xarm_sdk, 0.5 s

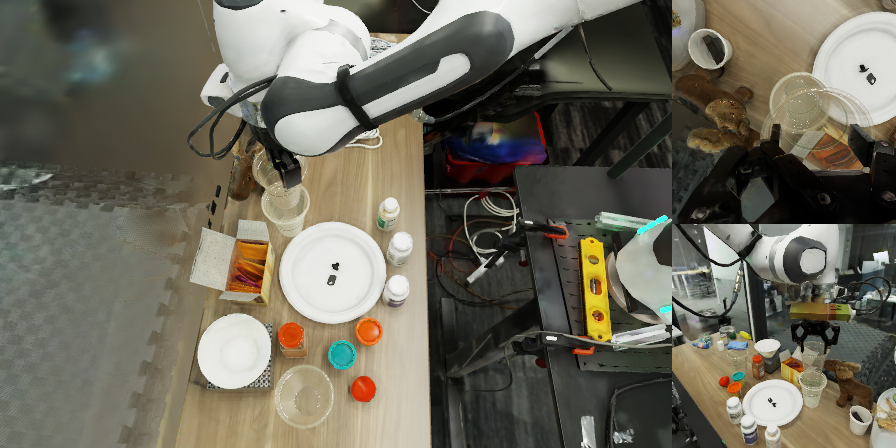R 696 -97 222, 0 -1 -100, -52 86 0, 61. Camera 571 318 854, 3 -45 -89, -100 -7 0
arm.set_servo_cartesian([696.4, -97.0, 221.7, -179.8, -0.2, -148.9])
arm.set_gripper_position(637)

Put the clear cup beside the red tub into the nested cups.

arm.set_servo_cartesian([696.9, -92.9, 229.9, -180.3, -0.1, -149.0])
arm.set_gripper_position(639)
